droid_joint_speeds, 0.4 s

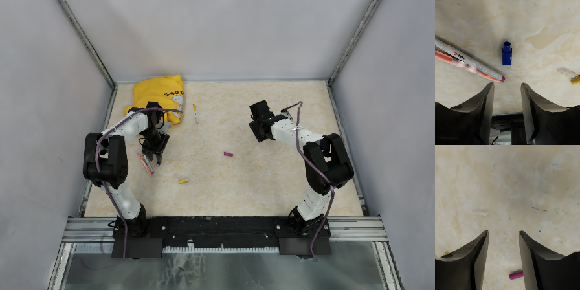R joints 24 98 63 -25 21 81, 390 -163 80, 56 -13 -82, -76 -48 -44, 38. L joints -8 103 70 -58 -1 7, 278 269 57, -2 1 -100, -26 -96 0, 32. Camera -164 -20 961, 48 3 -87, 0 -100 -3

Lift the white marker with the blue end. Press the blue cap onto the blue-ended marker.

[-0.56, 0.17, 0.36, -0.73, -0.41, 0.67, 0.52, 0.00, 0.00, 0.00, 0.00, 0.00, 0.00, 0.64]
